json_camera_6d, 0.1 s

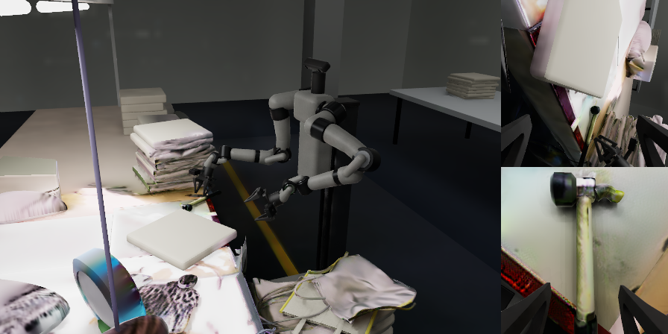R -253 129 2229, -31 95 -6, -76 -21 61, 59. L 7 179 1838, -88 41 23, -46 -85 -27, 90. Camera 942, 0 -94 -34
{"right": {"position": [-0.253, 0.129, 2.229], "rotation": [-0.567, -0.236, -0.789, -0.763, -0.208, 0.612], "gripper": 0.059}, "left": {"position": [0.007, 0.179, 1.838], "rotation": [-0.086, 0.347, -0.934, -0.460, -0.845, -0.272], "gripper": 0.090}}

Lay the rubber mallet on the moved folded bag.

{"right": {"position": [-0.257, 0.139, 2.228], "rotation": [-0.557, -0.238, -0.796, -0.768, -0.218, 0.603], "gripper": 0.059}, "left": {"position": [0.007, 0.179, 1.839], "rotation": [-0.086, 0.347, -0.934, -0.461, -0.845, -0.272], "gripper": 0.090}}
